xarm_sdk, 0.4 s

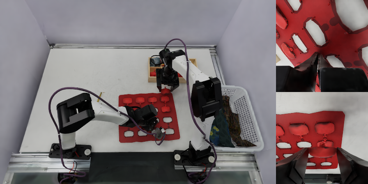R 340 -161 98, 12 1 -99, 7 -100 0, 53. L 200 -71 17, 30 -48 -83, -71 46 -53, 0. Camera -184 -25 944, 51 1 -86, 5 -100 1
right.set_servo_cartesian([339.7, -161.0, 98.3, -179.7, -6.7, 4.2])
right.set_gripper_position(555)
left.set_servo_cartesian([200.3, -71.1, 17.4, -147.6, -11.7, -130.3])
left.set_gripper_position(0)

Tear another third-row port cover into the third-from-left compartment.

right.set_servo_cartesian([408.0, -205.0, 99.6, -179.9, -14.6, 3.6])
right.set_gripper_position(419)
left.set_servo_cartesian([205.6, -80.2, 42.9, -145.3, -13.1, -130.6])
